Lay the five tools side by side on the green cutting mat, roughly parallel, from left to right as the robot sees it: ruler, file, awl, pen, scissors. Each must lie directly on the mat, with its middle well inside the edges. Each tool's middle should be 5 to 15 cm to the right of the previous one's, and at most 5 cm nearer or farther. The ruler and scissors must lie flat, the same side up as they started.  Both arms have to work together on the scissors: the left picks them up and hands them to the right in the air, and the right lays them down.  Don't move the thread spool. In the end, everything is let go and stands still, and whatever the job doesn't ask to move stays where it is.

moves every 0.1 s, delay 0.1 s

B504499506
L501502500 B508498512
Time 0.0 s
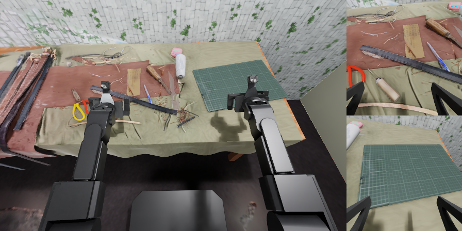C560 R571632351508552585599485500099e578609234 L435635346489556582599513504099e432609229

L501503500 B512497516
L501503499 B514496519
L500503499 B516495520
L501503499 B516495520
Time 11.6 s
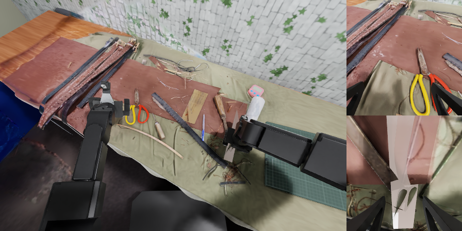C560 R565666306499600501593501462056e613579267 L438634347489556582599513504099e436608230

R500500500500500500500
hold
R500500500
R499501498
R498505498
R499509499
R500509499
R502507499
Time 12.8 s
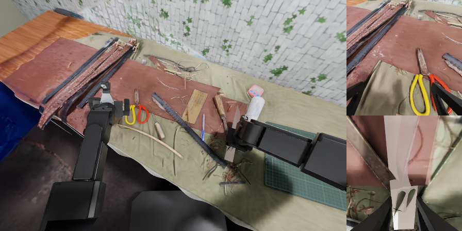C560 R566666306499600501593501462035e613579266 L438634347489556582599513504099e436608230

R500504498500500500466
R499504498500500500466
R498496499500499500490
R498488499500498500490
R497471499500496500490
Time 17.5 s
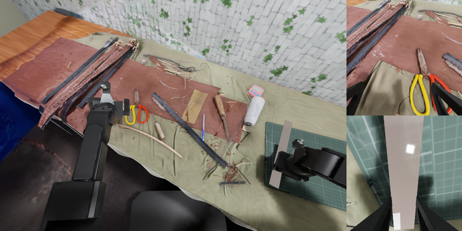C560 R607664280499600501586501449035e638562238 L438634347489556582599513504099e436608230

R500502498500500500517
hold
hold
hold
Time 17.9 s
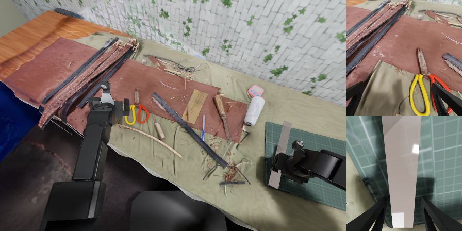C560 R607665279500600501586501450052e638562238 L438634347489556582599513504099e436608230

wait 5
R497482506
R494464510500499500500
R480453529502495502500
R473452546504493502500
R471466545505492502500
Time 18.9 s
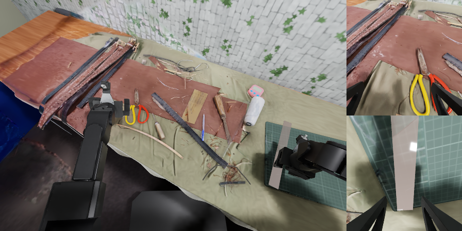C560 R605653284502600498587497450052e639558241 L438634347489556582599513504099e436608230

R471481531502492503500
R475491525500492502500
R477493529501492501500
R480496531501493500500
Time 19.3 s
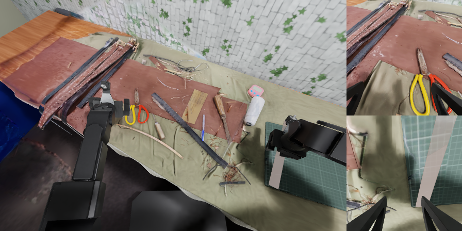C560 R596646296500600500592500460052e637558251 L438634347489556582599513504099e436608230

R482500530501493500500
R483502530501492500500
R484502529500492500500
R484503530500493499500
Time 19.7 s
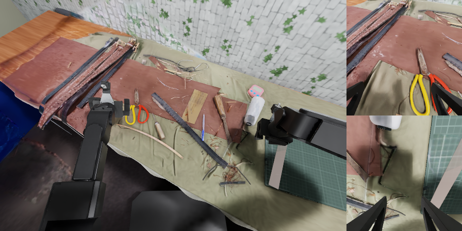C560 R588645307499600500595501470052e631560261 L438634347489556582599513504099e436608230

R484504530501493499500
R483504530501493500500
R485504529501493499500
R486504530501493499500
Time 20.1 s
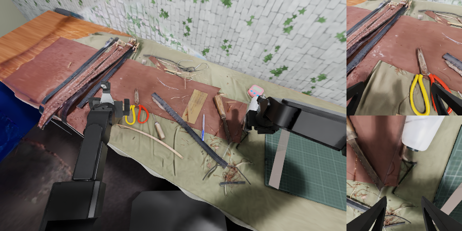C560 R581647318499600500598501480052e625562270 L438634347489556582599513504099e436608230

R484503530500492499500
R485503530500493499500
R485503531501493499500
R486504531501493499500
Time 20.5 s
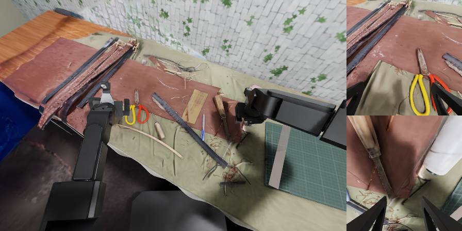C560 R574648328499600500600501491052e617563279 L438634347489556582599513504099e436608230

R486504530501493499500
R486503531501493499500
R487502529500494499500
R494501520501497498500
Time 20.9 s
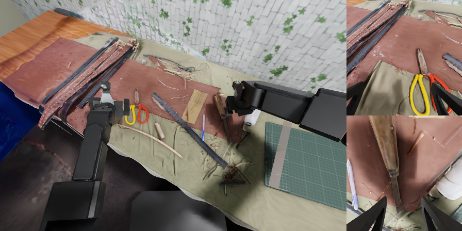C560 R567650339498600500600502503052e609563287 L438634347489556582599513504099e436608230

R495502518501497498500
R493503516500495499500
R494502519501497499500
R493499515501497500500
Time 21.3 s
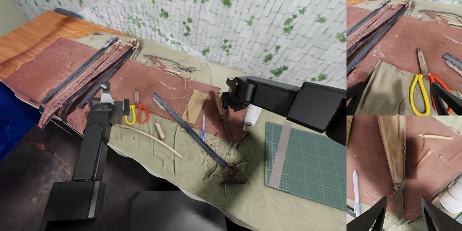C560 R564652345499600500600501508052e603563292 L438634347489556582599513504099e436608230

R497502511
R499504510501498499500
R497503510
R495502510501498499500
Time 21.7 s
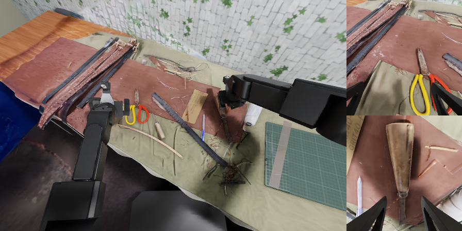C560 R562653348499600499599501511052e598563294 L438634347489556582599513504099e436608230

R496501510
R497501509500498499500
R498501508
R499500507
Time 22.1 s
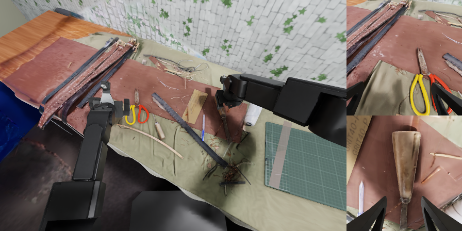C560 R561655350499600499599501513052e595564296 L438634347489556582599513504099e436608230

R499498505
R499498504
R499497504
R499497504
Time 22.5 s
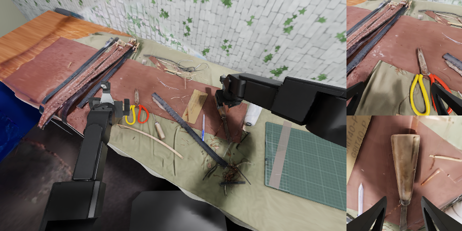C560 R561655351500600499599501513052e594564296 L438634347489556582599513504099e436608230

R498497504
R498498503
hold
hold
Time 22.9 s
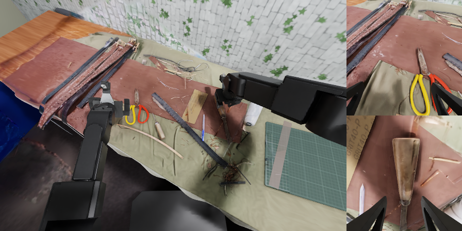C560 R560655352500600500599500513052e594563297 L438634347489556582599513504099e436608230

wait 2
R502505499
R503511498
R504522497
R503530495
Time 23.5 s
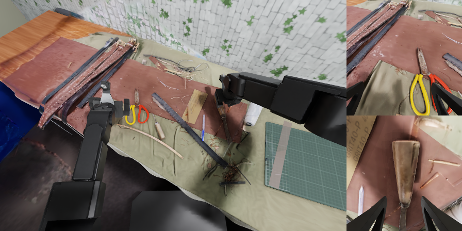C560 R561656353499600501599501514052e592564297 L438634347489556582599513504099e436608230

R502529492
R504526489
R505516492
R505509493
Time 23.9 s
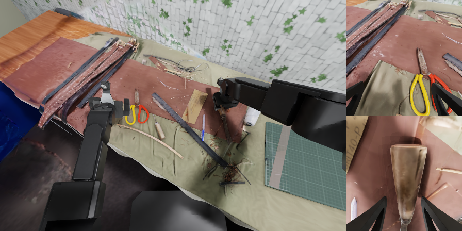C560 R560663354499600501599500514052e587566297 L438634347489556582599513504099e436608230

R502507493499501500460
R501507493500501500460
R501507492499500500463
R500507492499500500474
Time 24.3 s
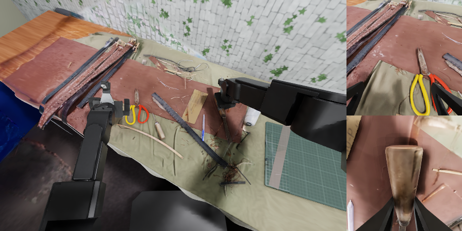C560 R561663354500600502599500513028e587567298 L438634347489556582599513504099e436608230

R500507492499500500474
R499507492499500501474
R499496492
R499486492
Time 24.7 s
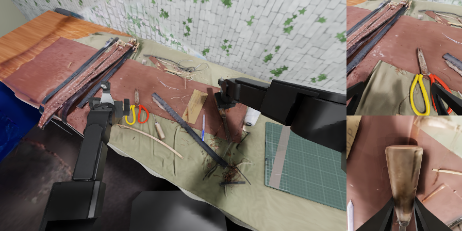C560 R561663353500600502599499513028e588567297 L438634347489556582599513504099e436608230

R498472496
R498459504
R495468508502498502490
R494478514504498502490
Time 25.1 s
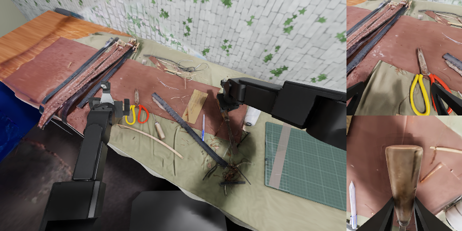C560 R562657348501600498599499513028e595565295 L438634347489556582599513504099e436608230

R497489511
R497492507
R497492507
R497493507
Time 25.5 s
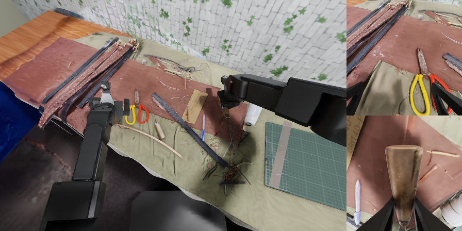C560 R562655349500600499599500514028e596563295 L438634347489556582599513504099e436608230

R498493507
R499494506
R499497503
hold
